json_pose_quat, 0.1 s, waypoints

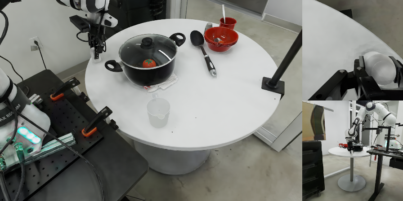R 409 290 33, -34 5 -94, 16 99 0, 39. Camera 59 -467 582, 45 47 -76, 69 -72 -4
{"arm": {"position": [0.409, 0.290, 0.033], "rotation": [0.176, -0.080, -0.981, -0.013], "gripper": 0.039}}

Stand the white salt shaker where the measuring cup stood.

{"arm": {"rotation": [0.176, -0.079, -0.981, -0.014], "gripper": 0.000}}
